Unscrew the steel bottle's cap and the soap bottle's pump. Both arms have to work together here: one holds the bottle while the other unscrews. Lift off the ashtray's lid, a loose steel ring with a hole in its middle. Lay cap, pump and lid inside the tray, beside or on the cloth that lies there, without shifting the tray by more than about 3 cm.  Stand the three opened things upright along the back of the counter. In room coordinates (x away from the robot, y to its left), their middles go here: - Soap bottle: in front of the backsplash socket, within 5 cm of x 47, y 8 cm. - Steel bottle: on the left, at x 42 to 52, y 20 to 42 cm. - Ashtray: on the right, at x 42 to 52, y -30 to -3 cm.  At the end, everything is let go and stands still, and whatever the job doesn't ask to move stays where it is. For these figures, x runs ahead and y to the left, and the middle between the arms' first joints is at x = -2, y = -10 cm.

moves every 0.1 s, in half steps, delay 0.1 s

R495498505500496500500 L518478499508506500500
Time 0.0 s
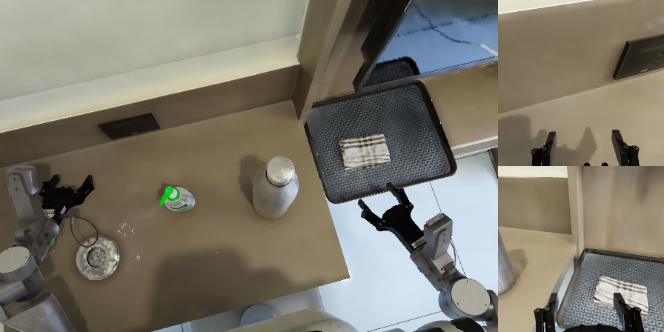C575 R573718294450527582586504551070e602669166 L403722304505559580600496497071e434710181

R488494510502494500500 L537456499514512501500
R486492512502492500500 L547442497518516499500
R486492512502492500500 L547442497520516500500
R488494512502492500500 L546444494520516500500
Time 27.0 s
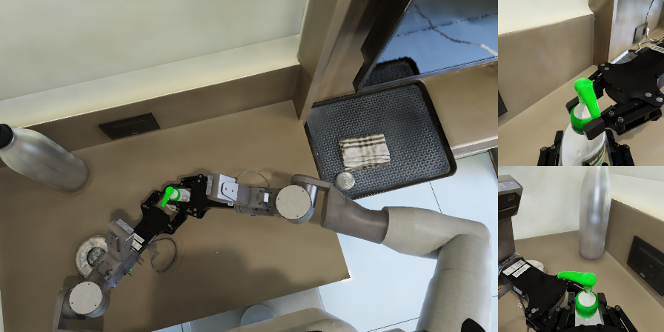C575 R462708290403524502502500600028e603689266 L466718292565521573575500434052e420695162

R500500500500466498490 L498502502500524502490
R498500502500466500490 L498502502500524500490
R498500502500466500490 L498502502502524500490
R498500502502466498490 L497502504502522502490
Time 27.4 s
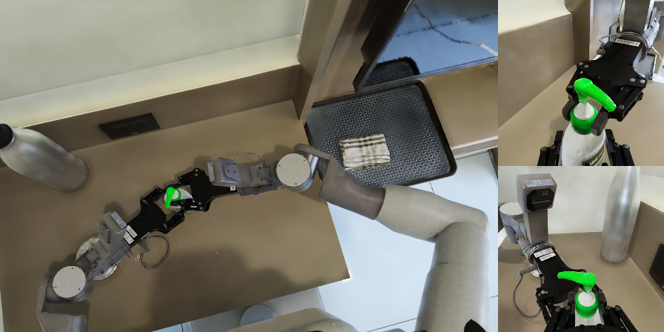C575 R462708290406524477476501597028e598686272 L466718292577520561562500422052e414695169

R498500502502466498490 L497502504500522502490
R498500502502466500490e450496529 L498502502500524502490
R498500502500466500490e444498528 L498502502500524500490
R497498504500466500490 L495502503500522500490
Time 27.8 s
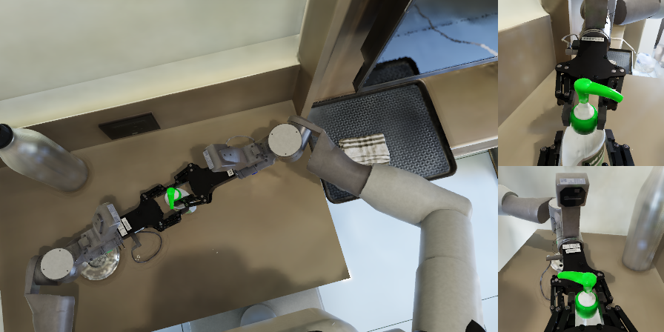C575 R463708289413524457455500589028e590684278 L466718291585520548549500413052e410695177

R497498504502466500490 L495502503500522502490
R497500504502468498490 L497502504502524502490
R497496504500482498490 L497502504502514500490e473482534
R497494506 L497502506e471476513
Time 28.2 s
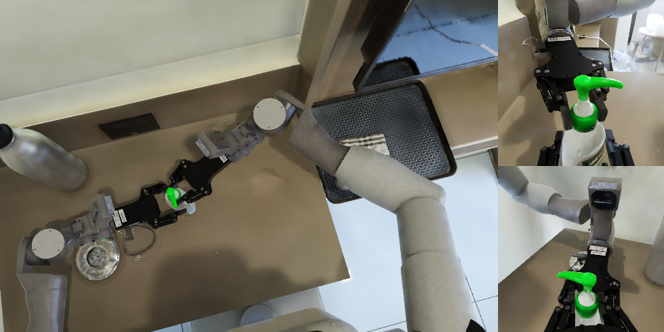C575 R463707289424524440438500578028e580681283 L466717292591520536536500407052e407695185

R500490500e504478513 L498504500
R500490500e505476515
hold
Le490490500
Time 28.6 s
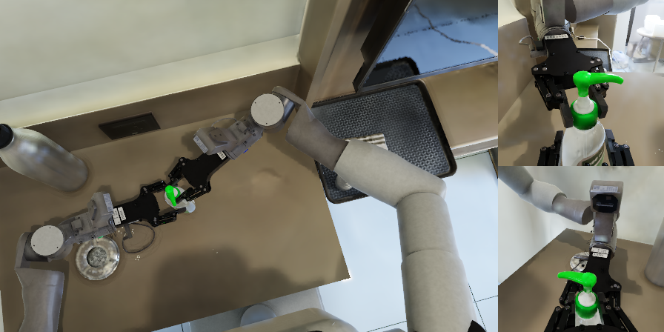C575 R463706289424524440438501578028e579679285 L466718292591520535536500407052e405693186

Le490490500
hold
hold
hold
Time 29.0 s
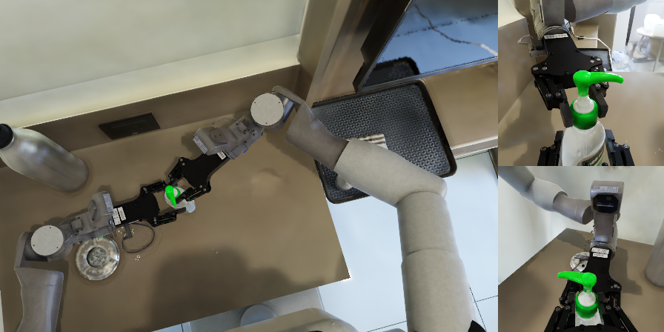C575 R463705289424524440438501579028e581678285 L466718292591520535536501407052e404692187

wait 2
R500470500500502500490
R498440500500506500490
R500422500502508500490
R500422502502508500490 Le484484501
R500422502502506502490 Le481480503
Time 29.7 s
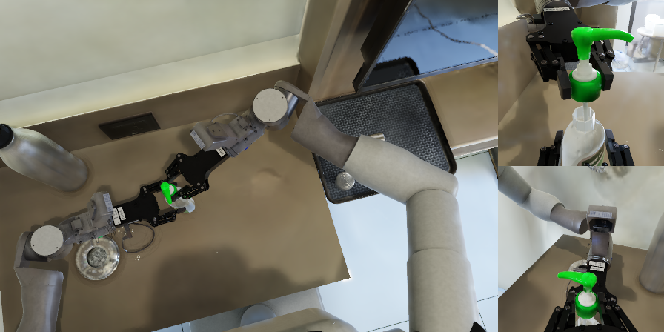C575 R462693289421525443442501581028e584675286 L466718292591520536536500407052e403691187

R500448502 L501502496
R500448502502506500490
R500438502500508500490
R500420500502506502490
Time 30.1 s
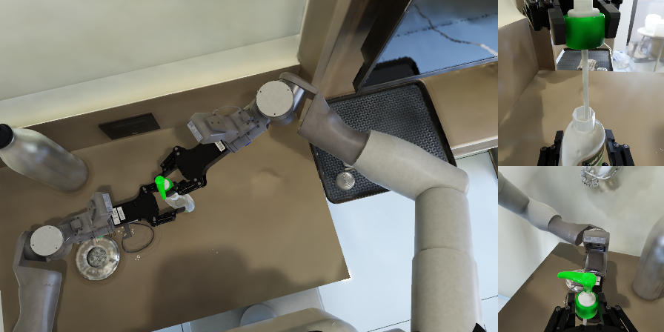C575 R462679289419524447446501584028e587671287 L466718292591520536536501407052e401689187

R500448502 Le485482503
R511454504505506495490 Le485482503
R523452508508508487490
R543470510516504479490
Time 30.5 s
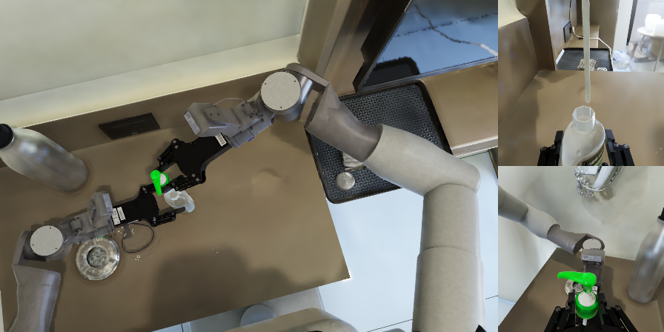C575 R465671290418530451449502586028e591666288 L466718292591520536536501407052e400688187

R556504515522502471490
R562524516522502468490
R563526514521502465490
R561524513521502465490 L497482506500496500490e484480497
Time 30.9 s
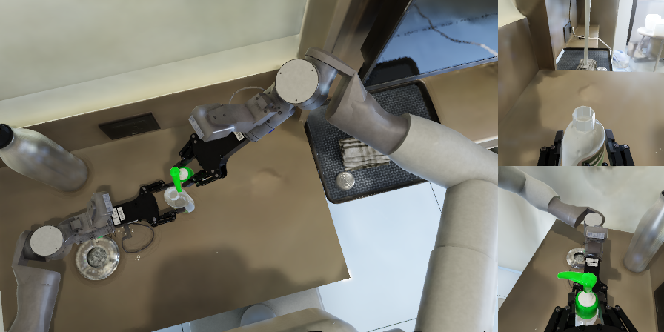C575 R478675293429557459450501587028e597656289 L466718292591521536537500407052e399686186

R561522513520502467490 L494464511500490500490e479472490
R563524514520500467490 L483466527500476500490
R564526516520500467490 L474474542502466498490
R564526516520502467490e522440494 L470486543502462498490
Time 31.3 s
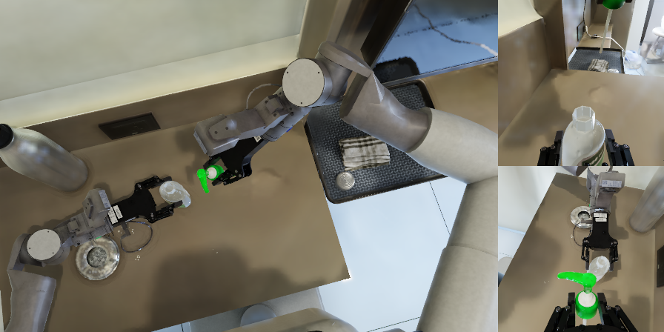C575 R490681295443576467451501587028e601648288 L462715297584522549550500414052e398684184

R565526514518504469490e522440490 L467486545502462498490
R566528516517504473490 L465488544502462498490
R566530516515504474490 L463488546502462498490
R566532514513504476490 L459488547503462496490
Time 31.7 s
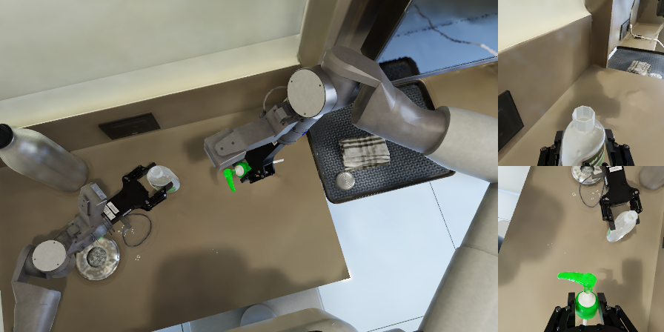C575 R503687298460589478453501588028e605639286 L454715306567523571573500431052e399684179

R565530514512504478490e524460482 L454486548505462497490e525526488
R563532514510506481490e526460479 L450488550504462499490e528532493
R564530516510506481490 L448486549503462496490
R564532516509508483490 L460492539503472496490
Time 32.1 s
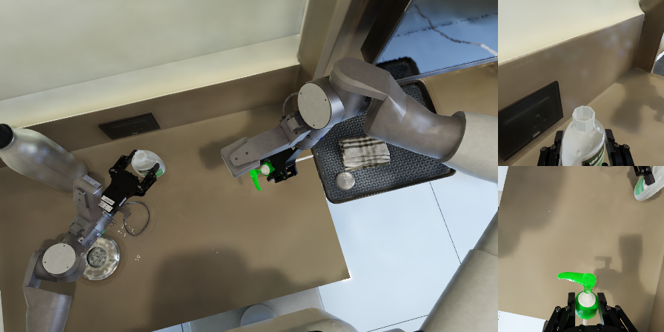C575 R518695301474596487457500590028e611634282 L443716316543522587590500455052e404689178

R563534514507508487490 L472500527504480499490
R563536514504508489490 L483508517504488499490
R563536514504508491490e530486471 L494514509
R563536512503508493490e530486471 L497504507502498498519
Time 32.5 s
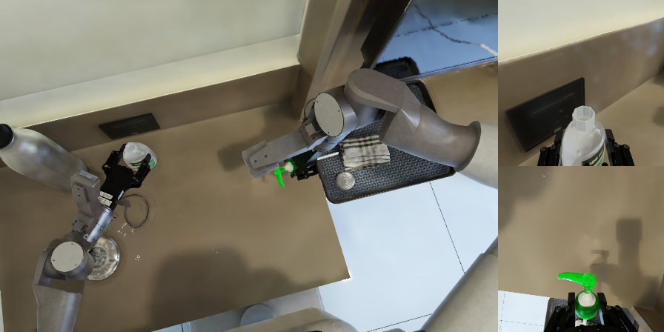C575 R530702304480598491462500592028e617633277 L440717319537520590592501462053e406692178

R565534514504508491490 L497502504500498498519
R562536516503508493490 L498500502498500498517
R561538513503508493490 L497492504
R563538512501510492490 L497492504
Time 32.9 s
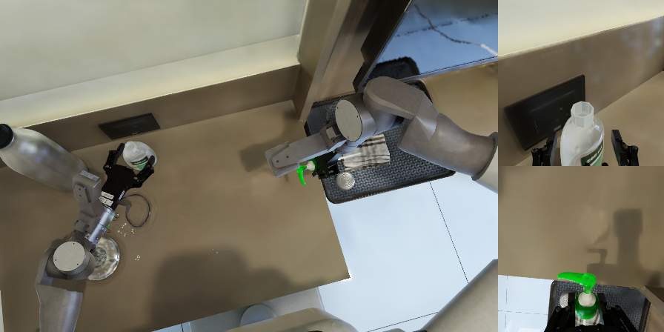C575 R541708307485599495466500594028e621633272 L440719319538522590592500461070e406692178

R561538511501510492490 L497490506
R561538511501510492490e519498477 L489488482
R561540511501508492490e516496479 L479486457
R562536516502508490490 L474486442
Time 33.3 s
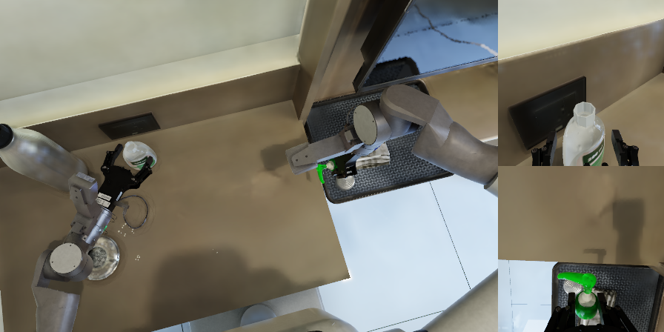C575 R555717309491600497473500596028e626635267 L437717314537521590592500462070e404688174

R564536516502510490490 L475486438
R563536514501510492490 L469492439500510502500
R563538514501510492490 L464498440500518502500
R563538512501508492490 L451504444497514504500e487454469
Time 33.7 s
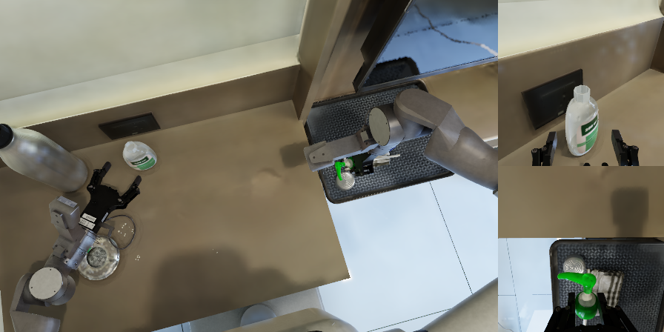C575 R568724312497600499478500598028e629636263 L431714302545520587589501454070e401678165

R563540512501508492490 L451508444493512503500e493460470
R563540512501510492490 L456512443489502504500
R563540512500510490490 L458516443484494509500
R561544511500508490490 L471518440480490510496
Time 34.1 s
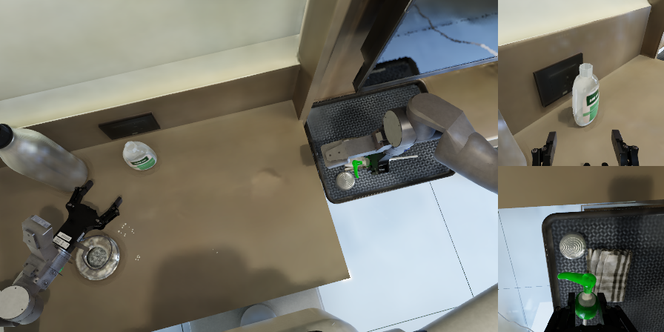C575 R578731315502600500484500599028e631638261 L423717292545528585588500453070e401670158

R559548511502508490490 L473516438478486510500
R548548507500506490490 L473516436478484510494
R538546503500504490490 L473516436476484510500
R528542503500502492490 L473516438476484510500
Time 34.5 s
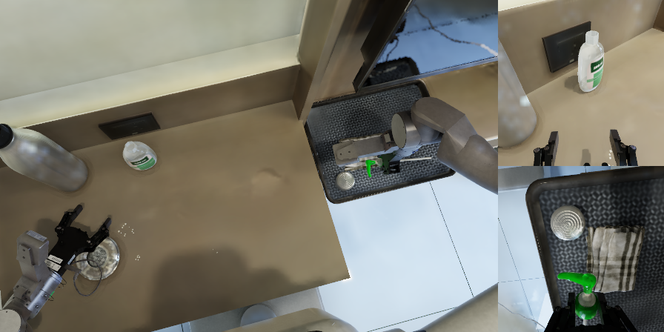C575 R588741317510600502488500599028e630639262 L416721278532548582593500464064e406663147

R524538502500502492490 L473514440478486508500
R514524501 L485508463487492504500
R510520500 L487506469489492504495
R510522502501500496490 L486508465487490504495e531502477
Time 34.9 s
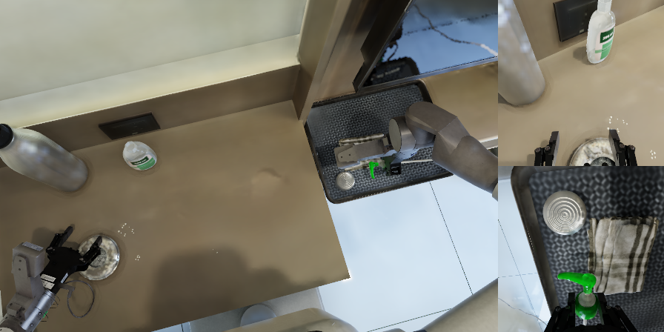C575 R591745318513599502488500599028e629640264 L412724269523558578596500471061e412660141

R510524500499500494490 L484508464487490504500e533506478
R506516499e497514506 L492502480491494502500
R506514501e498514502 L495500485494496501500
R506516499500502498490 L495502483494496501500
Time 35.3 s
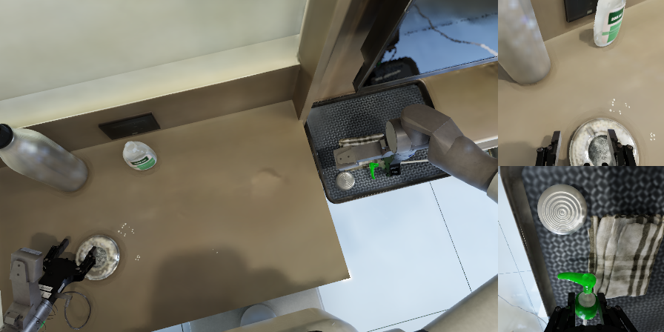C575 R593749318515599502488500599028e628641265 L410725264519563575597500476059e416660138

R506514499 L493504482494496501500
R504512501501500496490 L496502487494498501500e520514492
R504510501 L496502489496498501500e520518493
R502510498 L495496493498496502500
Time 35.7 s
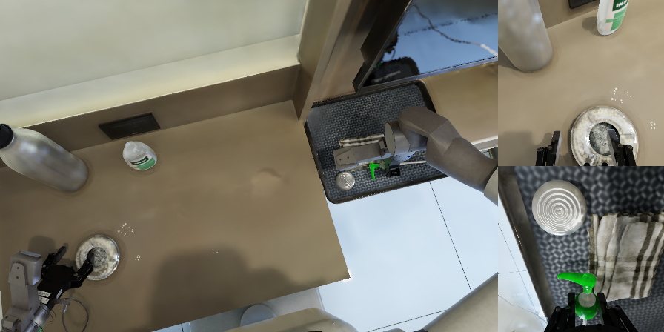C575 R593750318516599502489500599028e628642265 L408726262516566573598500478059e418661136

R504510501 L498500491
R504510501 L498500491496498501500
R502506500 L499500494
Le509510498
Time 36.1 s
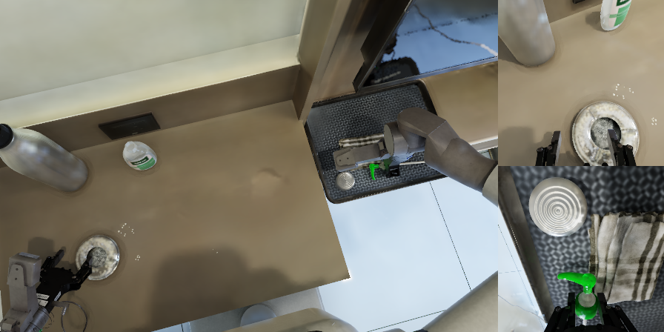C575 R594752318517599502489500599028e628642266 L408727260515568571598500479059e419661136

Le508512500
L504496503
L504498503
hold
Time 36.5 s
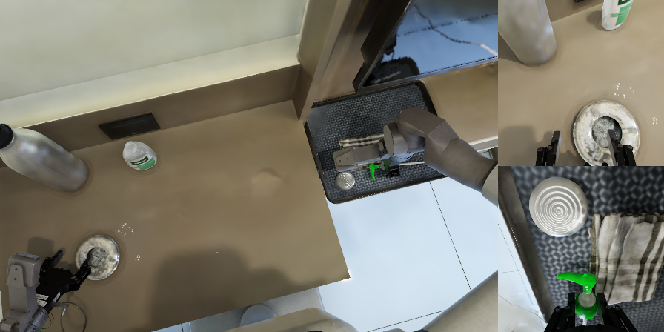C575 R594752318517599502489500599028e627642266 L408726260514568571598501480059e420663136

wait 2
R500500500500500498517 L504514511
R500500500500500498517 L508528524
R500500500498500500514 L505532519
L502526513
R502476500 L499524506
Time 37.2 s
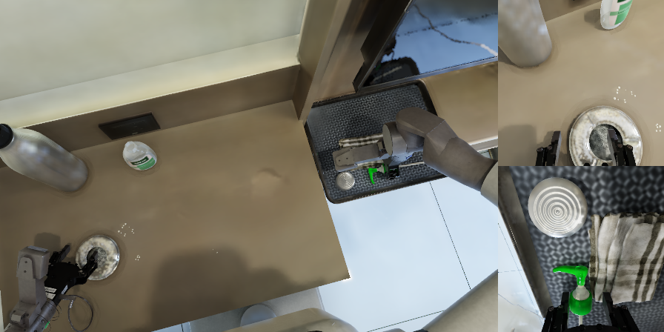C575 R594752318517598502489500599043e628642266 L409732263515568571598500479059e417665138

R500454498 L497522504
R491434504502498502500 L498520502
R485426503501496504500 L496518501
R484440507501496504500 L496512499
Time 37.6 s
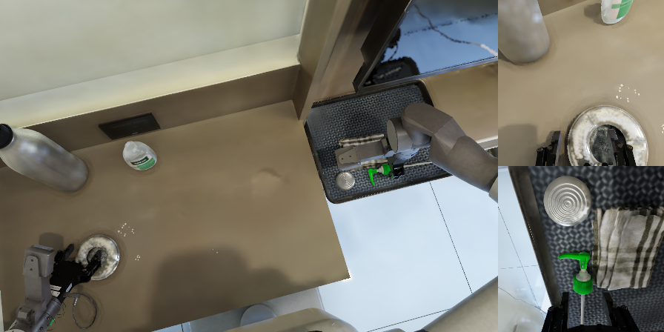C575 R593740317517599500487502599043e629640263 L410736264515568571598500479059e416666140

R471454505501490506500 L496506499500500500460
R456458498498484510500 L496502501502500500460
R444468496497482514500 L496502501502500500460
R440478495499482514500 L496504497500498500466
